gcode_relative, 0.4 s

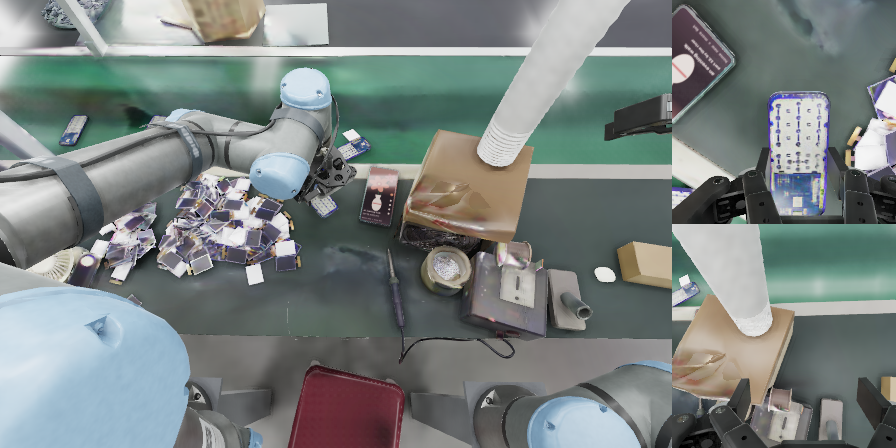R 373 -389 409, 46 -2 -89, -1 -100 1, 87. L 469 62 87, 0 0 -100, -61 79 1, 48. Camera 72 7 750, 44 1 -90, 1 -100 -1

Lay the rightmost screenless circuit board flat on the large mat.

T2 G91 G1 X-98.4 Y-42.8 Z-16.9 A0.0 B0.0 C-23.0 S36.1
